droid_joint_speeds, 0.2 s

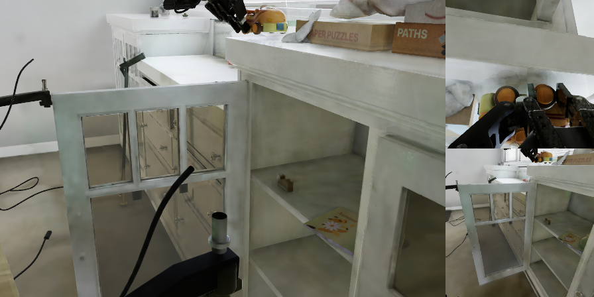R joints 22 16 -6 -105 -41 156 53, 741 205 415, 67 -8 -74, 6 100 -5, 29. Camera 78 -636 470, 55 76 -33, 81 -58 0

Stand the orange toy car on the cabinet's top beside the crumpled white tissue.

[0.00, 0.05, 0.00, 0.02, -0.02, 0.02, 0.02, 0.99]
